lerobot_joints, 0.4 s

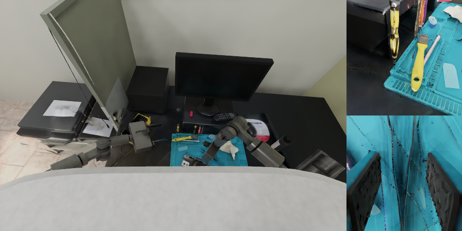R joints 129 -74 -141 -77 40 86 -10, 387 -209 23, 9 10 -99, 79 -62 0, 32. L joints -95 -74 140 -74 63 -23 -70, 469 62 137, 35 -88 -31, -93 -37 1, 94. Torso joints 371. Base. Camera 63 0 910, 56 0 -83, 0 -100 0
{"right_j1.pos": 129.2, "right_j2.pos": -73.6, "right_j3.pos": -140.7, "right_j4.pos": -77.5, "right_j5.pos": 40.2, "right_j6.pos": 86.0, "right_j7.pos": -10.1, "right_grip.pos": 34, "left_j1.pos": -94.6, "left_j2.pos": -74.2, "left_j3.pos": 140.3, "left_j4.pos": -74.0, "left_j5.pos": 63.1, "left_j6.pos": -23.0, "left_j7.pos": -69.7, "left_grip.pos": 100, "t1.pos": 371.0, "forward.pos": 0.0, "left.pos": 0.0, "turn_left.pos": 0.0}

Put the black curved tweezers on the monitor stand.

{"right_j1.pos": 128.9, "right_j2.pos": -73.6, "right_j3.pos": -141.0, "right_j4.pos": -76.7, "right_j5.pos": 40.0, "right_j6.pos": 85.1, "right_j7.pos": -10.3, "right_grip.pos": 34, "left_j1.pos": -94.6, "left_j2.pos": -74.2, "left_j3.pos": 140.3, "left_j4.pos": -74.0, "left_j5.pos": 63.1, "left_j6.pos": -23.0, "left_j7.pos": -69.7, "left_grip.pos": 100, "t1.pos": 371.0, "forward.pos": 0.0, "left.pos": 0.1, "turn_left.pos": 0.0}
